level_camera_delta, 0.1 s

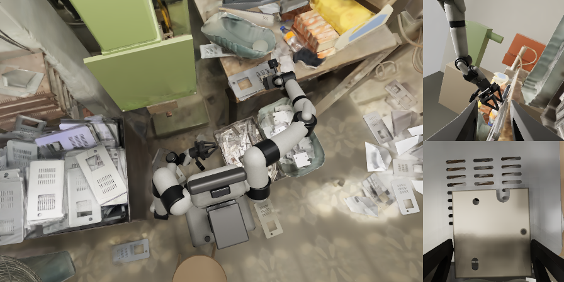R 321 1260 700, -17 89 42, 94 2 33, 73. L 14 1251 332, 92 -32 23, 38 88 -28, 30. Camera 1302, 0 96 28, 100 0 0

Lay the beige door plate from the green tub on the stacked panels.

R497502507501500500496 L500500500500500500501
